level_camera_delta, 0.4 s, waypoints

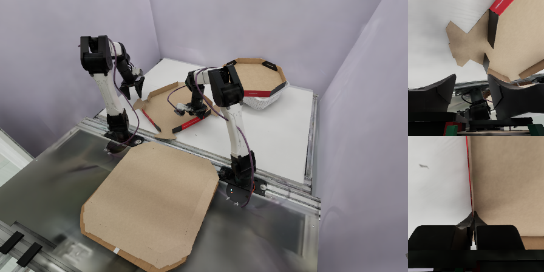R -19 716 774, -12 99 -12, -61 2 79, 1. L -386 667 896, 25 97 -6, 96 -25 -12, 71. Camera 735, 0 74 67, 100 0 0

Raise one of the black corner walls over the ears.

R499487500496500506499 L496507516500500500512
